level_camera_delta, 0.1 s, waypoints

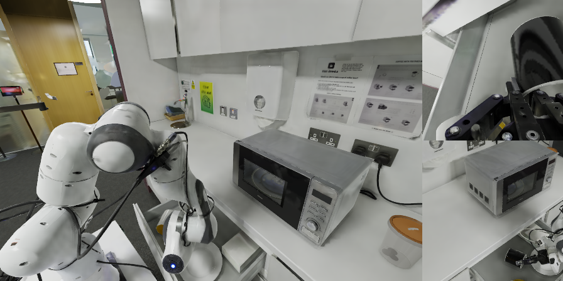R -106 727 619, 8 47 88, 63 66 -41, 10. Camera 593, -1 42 91, 100 3 0

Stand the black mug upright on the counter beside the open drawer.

R494469497495500502490
